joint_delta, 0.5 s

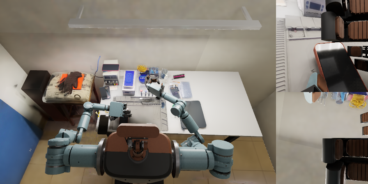R joints 133 -100 55 78 39 -37 62, 593 -129 239, 85 -52 1, -50 -82 -27, 100, tips -76 -56 119, -102 -167 115, -80 -183 111, -14 -81 61, 5 -92 52. L joints -114 -78 -80 56 -98 -90 -46, 406 136 48, 44 1 -90, 24 -97 10, 62, tips -70 70 109, -89 155 115, -57 146 113, -12 82 61, 8 92 53. Camera -177 -11 1271, 54 2 -84, 3 -100 -1

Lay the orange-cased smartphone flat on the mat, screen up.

R500500500500500500500503t500500500i500500500m500501500r500500500l500500500 L499497501472502500529497t499500500i500500500m500499500r500500500
